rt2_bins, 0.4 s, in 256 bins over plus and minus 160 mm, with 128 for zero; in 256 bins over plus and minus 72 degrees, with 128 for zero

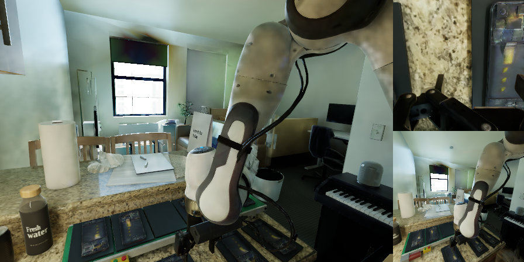R 401 207 54, -2 -2 -100, 1 100 -2, 89. Camera -20 470 547, 85 -48 -20, -48 -87 4

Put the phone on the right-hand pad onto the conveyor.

0 129 39 128 128 128 129 0
